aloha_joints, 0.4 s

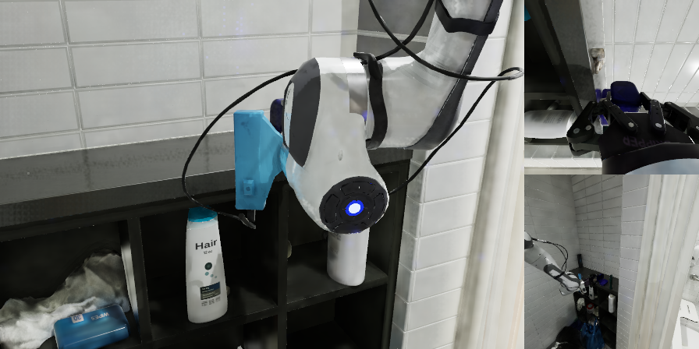R joints 41 63 -37 -106 -112 126 -92, 717 -100 349, 77 -64 -1, 0 -2 100, 67. Camera 250 490 545, 62 -70 -36, -75 -66 -1
[0.717, 1.095, -0.647, -1.844, -1.954, 2.207, -1.606, 0.76]

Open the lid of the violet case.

[0.717, 1.097, -0.649, -1.843, -1.953, 2.206, -1.606, 0.98]
